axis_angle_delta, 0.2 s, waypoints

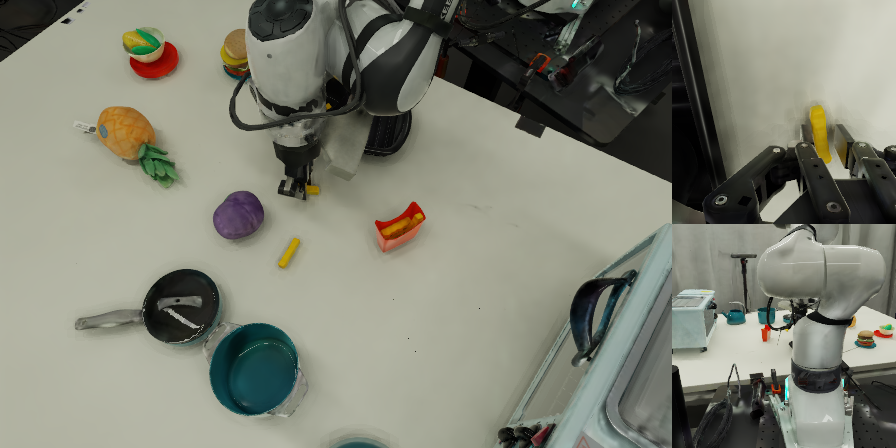R 664 -3 15, 0 0 -100, 85 52 0, 25. Camera 890 335 665, -30 -34 -89, -74 68 -1

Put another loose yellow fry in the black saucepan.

position: -0.1 0.0 0.4; rotation: 0.71 0.23 0.67 0.5; gripper: 0.0
